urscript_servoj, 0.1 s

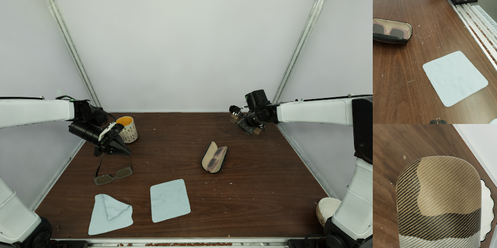R joints 19 107 73 -16 17 -36, 479 -292 121, 68 -8 -73, 52 -64 57, 63. L joints -9 99 70 -70 61 100, 255 212 171, -21 -85 -48, -97 24 1, 0. Camera -87 6 580, 77 0 -63, -1 -100 0
servoj([0.3293, 1.8706, 1.2812, -0.2713, 0.2909, -0.6293]) # right
rq_move(83) # right
servoj([-0.1524, 1.7325, 1.2165, -1.2178, 1.0627, 1.7505]) # left
rq_move(255) # left

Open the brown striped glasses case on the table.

servoj([0.3991, 1.8301, 1.3479, -0.3632, 0.2420, -0.4152]) # right
rq_move(102) # right
